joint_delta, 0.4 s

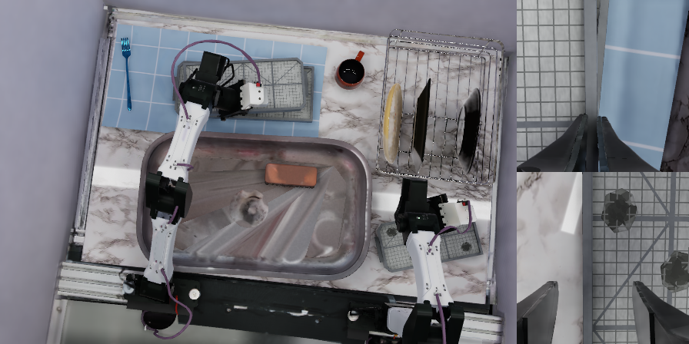R joints 3 86 52 -41 43 67, 283 -381 74, 20 -67 -71, -95 -32 3, 43. L joints -9 143 136 -67 43 63, 506 137 91, 9 -70 -71, -98 -18 5, 7. Camera 148 55 1505, 14 2 -99, 13 -99 0

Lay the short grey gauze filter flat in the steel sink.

R492546456596494497499 L498488408600494499493
